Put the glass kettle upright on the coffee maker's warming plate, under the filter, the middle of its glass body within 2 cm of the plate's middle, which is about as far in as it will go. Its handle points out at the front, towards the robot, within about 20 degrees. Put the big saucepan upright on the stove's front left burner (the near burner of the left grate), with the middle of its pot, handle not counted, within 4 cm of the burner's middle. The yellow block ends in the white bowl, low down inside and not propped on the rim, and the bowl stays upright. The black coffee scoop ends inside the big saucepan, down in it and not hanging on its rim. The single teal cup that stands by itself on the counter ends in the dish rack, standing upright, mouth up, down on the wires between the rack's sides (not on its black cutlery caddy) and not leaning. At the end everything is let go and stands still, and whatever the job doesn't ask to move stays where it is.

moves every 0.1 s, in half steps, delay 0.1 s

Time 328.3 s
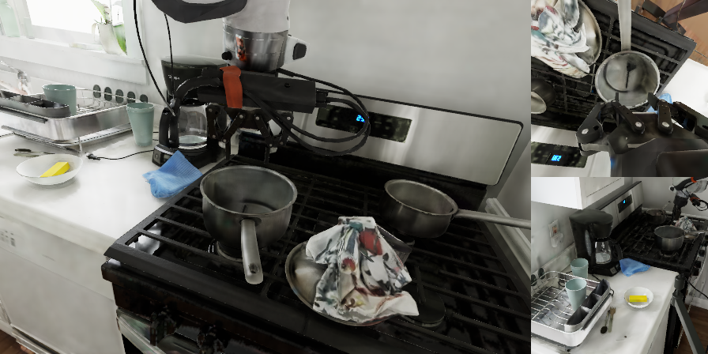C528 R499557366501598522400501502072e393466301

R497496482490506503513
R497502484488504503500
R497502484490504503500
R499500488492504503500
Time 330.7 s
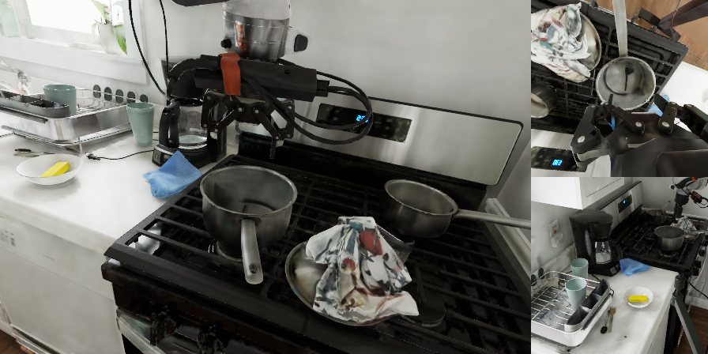C528 R498556363500599517400500504089e392466301

done
